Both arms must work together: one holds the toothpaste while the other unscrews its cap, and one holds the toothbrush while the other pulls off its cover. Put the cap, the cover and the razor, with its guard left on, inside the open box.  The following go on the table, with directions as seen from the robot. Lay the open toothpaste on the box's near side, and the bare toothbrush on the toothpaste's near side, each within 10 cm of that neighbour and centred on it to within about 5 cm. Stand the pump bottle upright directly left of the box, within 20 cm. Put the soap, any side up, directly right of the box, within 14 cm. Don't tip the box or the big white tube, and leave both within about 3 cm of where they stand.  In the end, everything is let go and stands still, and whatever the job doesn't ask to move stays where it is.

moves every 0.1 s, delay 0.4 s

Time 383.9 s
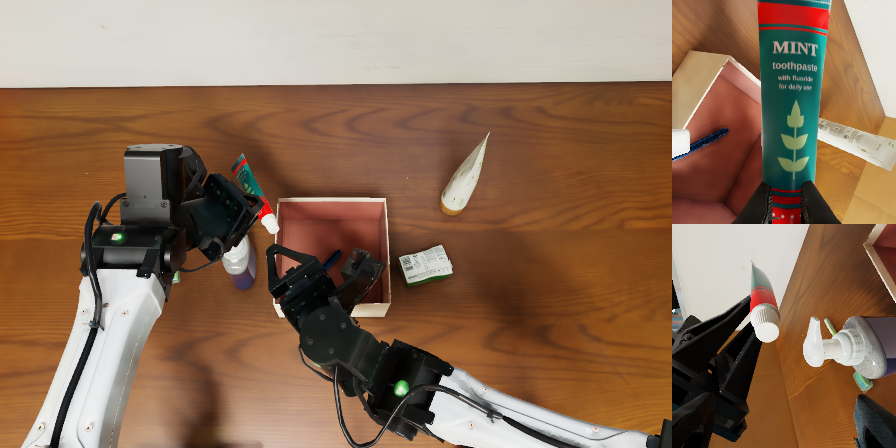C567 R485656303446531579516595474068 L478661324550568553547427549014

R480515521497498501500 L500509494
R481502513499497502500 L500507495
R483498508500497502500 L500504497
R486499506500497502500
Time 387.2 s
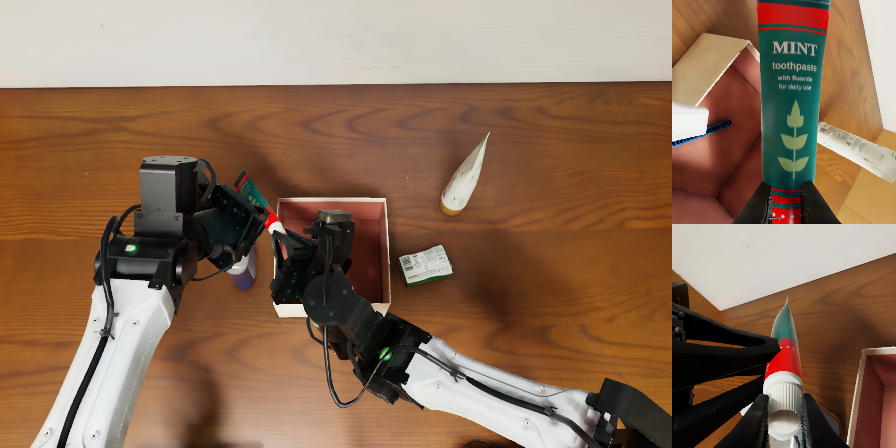C567 R482661314448528580583538540016 L476664323547570554544429555014

R501497498543478431490 L504499498
R501497498543478431490 L504499498
R501497498543478431490 L504499498
R501497498543478432490 L504499498
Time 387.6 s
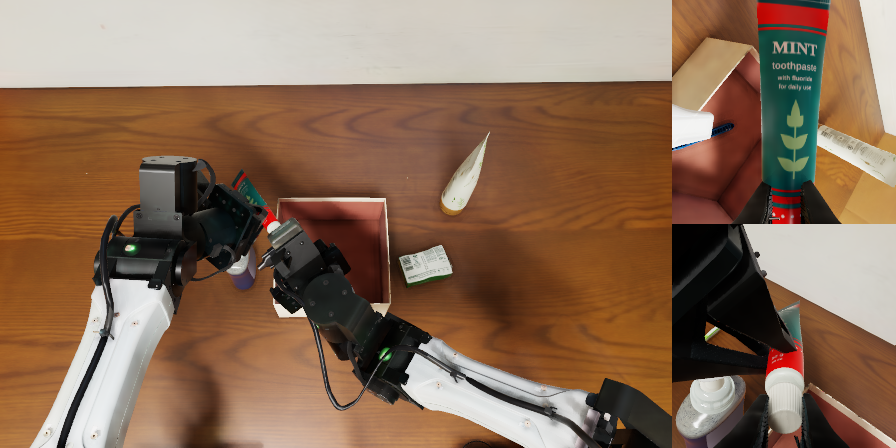C567 R482661314448528580572463559016 L476664323546571554544429555014

R501497498543478432490 L504499498
R501498498539480437490 L504499498
R501498497536482443490 L504499499
R502497495524487461490 L502500500
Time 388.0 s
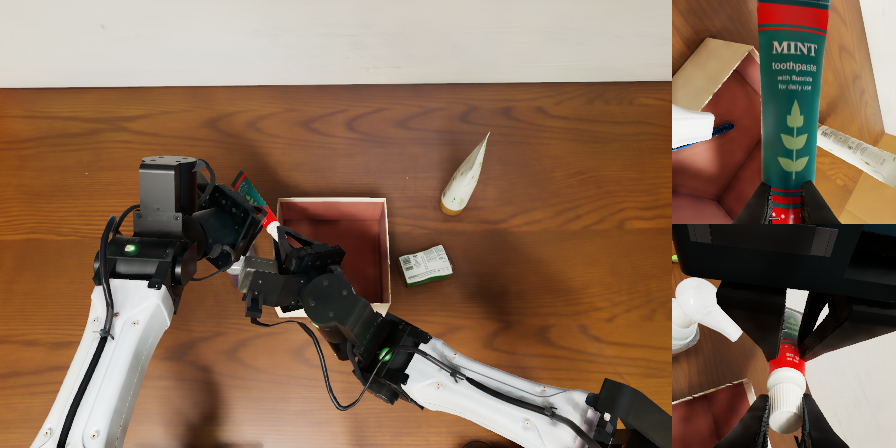C567 R482661314448528581516410541016 L476664323546571554544429556014

R504497493515492476490 L502499500
R507496489508496488490 L503499500
R510494485504498493490 L503499500
R513494482503499496490 L502500500
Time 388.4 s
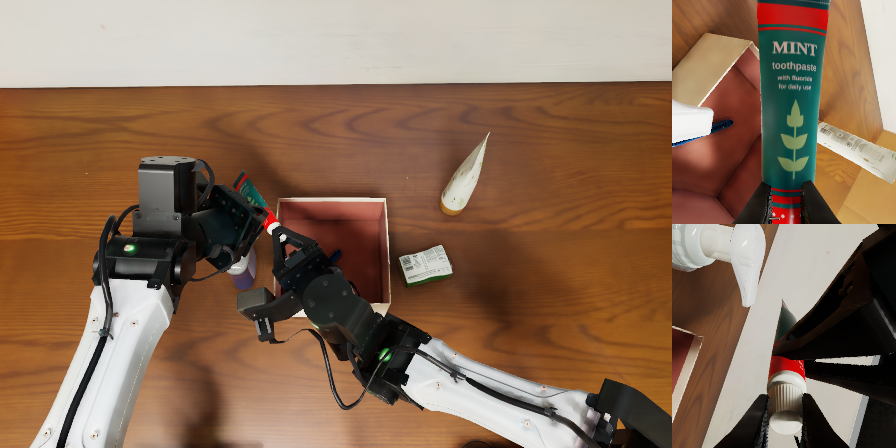C567 R482661314448528581460408506016 L476664322547570553543429556014

R513494479
R509496482 L494502503501497503490
R506496485 L490503505501495504490
R504498488 L490503505501495504490
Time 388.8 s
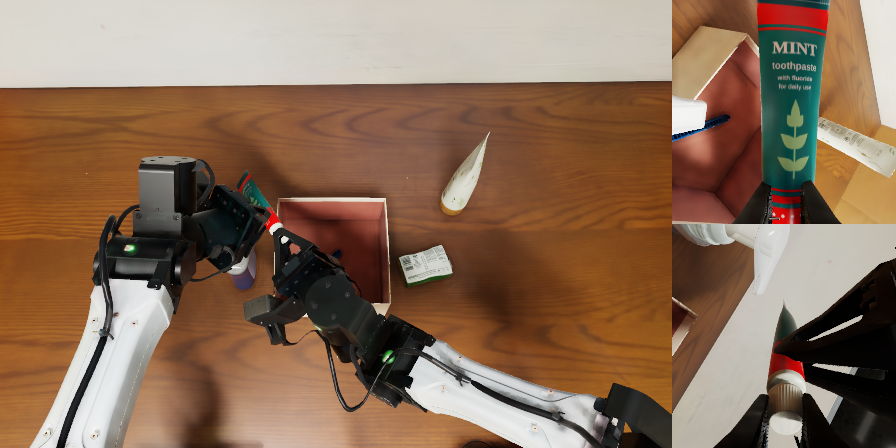C567 R484660313449528581452413500016 L478663321551569551543428554014

R504498489 L490503505501495504490
R504498489 L491502504501496504490
R504497490 L493502503500497503490
R504500493 L496499503
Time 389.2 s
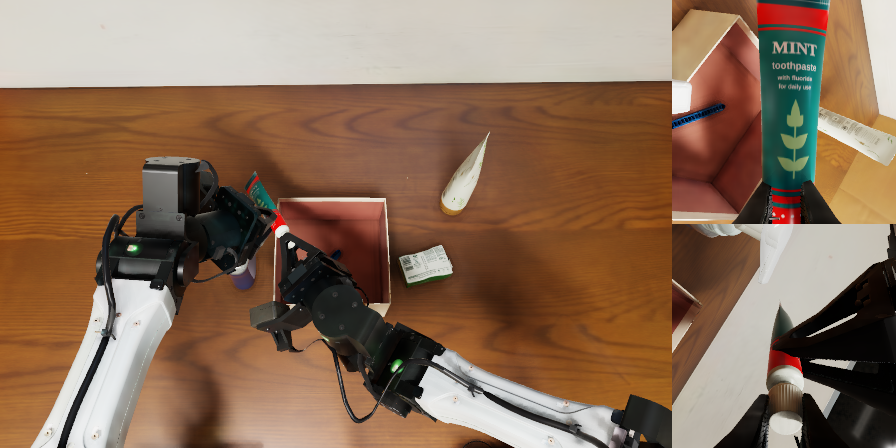C567 R486660311449528582451413499016 L479663321552569551543428554014

R503505496 L498499502
R502507498 L499498502
R501504499 L499498501
L500498501
